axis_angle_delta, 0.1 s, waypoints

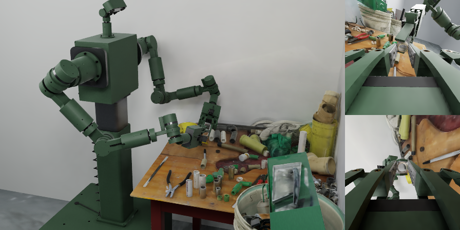R 498 19 136, 12 95 -28, -19 -25 -95, 27. L 491 45 135, 12 -95 -29, -95 -19 24, 25. Camera 951 -1675 871, -32 88 -34, 94 35 0

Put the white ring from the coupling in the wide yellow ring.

right position: 0.0 0.0 -0.1; rotation: -0.39 -0.69 0.61 0.3; gripper: 3.4
left position: 0.0 0.0 0.0; rotation: -0.20 -0.52 -0.83 0.3; gripper: 1.8
